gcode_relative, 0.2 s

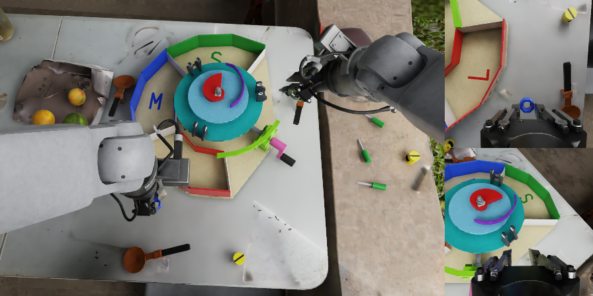R 564 -151 172, 38 40 -84, 82 -56 11, 28. L 298 121 116, 0 0 -100, -100 -4 0, 23. Camera 122 -27 896, 37 1 -93, 4 -100 0

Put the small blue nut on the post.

T1 G91 G1 X22.1 Y-74.8 Z-23.8 A5.6 B-1.1 C-1.0 S26.7
T2 G91 G1 X0.0 Y0.0 Z0.0 A0.0 B0.0 C0.0 S0.0
